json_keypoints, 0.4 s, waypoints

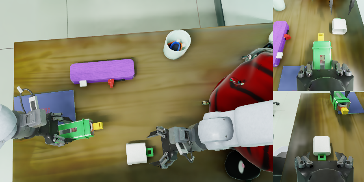R 259 -11 68, 0 58 -82, 100 0 0, 82. L 340 230 89, 3 -52 -85, -100 -7 1, 56. Camera 121 43 1229, 28 -2 -96, -9 -100 0
{"right": {"points": [259.5, -80.2, 166.1, 207.8, -11.0, 68.3, 310.0, -10.8, 67.9]}, "left": {"points": [336.4, 292.0, 191.2, 301.8, 227.2, 89.0, 377.6, 232.4, 88.3]}}

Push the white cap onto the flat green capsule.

{"right": {"points": [258.4, -40.5, 122.4, 207.3, 29.0, 24.4, 309.8, 28.6, 24.4]}, "left": {"points": [336.3, 291.7, 191.3, 322.1, 228.3, 88.9, 357.2, 230.7, 88.6]}}
